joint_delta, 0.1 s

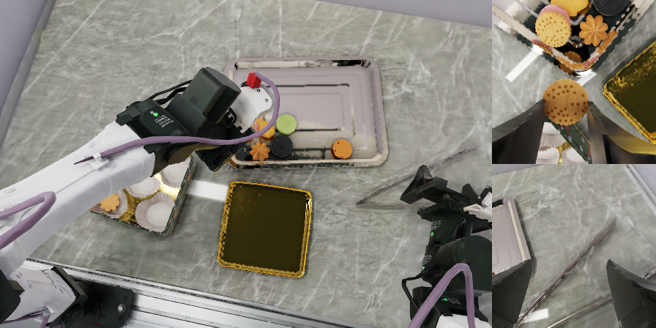R joints 2 76 11 55 14 8, 340 -322 118, 97 -18 -18, -20 -98 -9, 83. L joints -32 100 73 -35 4 9, 334 93 107, 36 -31 -88, -67 -75 -1, 46. Camera 146 4 767, 23 5 -97, 20 -98 -1

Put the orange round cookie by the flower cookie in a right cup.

L552405433471544580486
